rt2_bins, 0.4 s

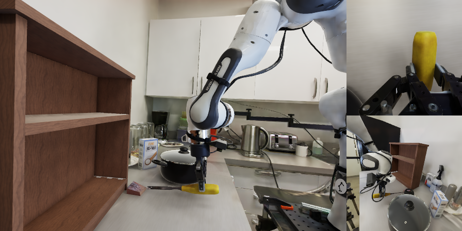R 423 -105 66, -13 9 -99, 11 99 8, 34. Camera 424 530 354, 19 -98 -4, -98 -20 5

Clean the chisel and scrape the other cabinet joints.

0 120 160 158 134 126 134 254
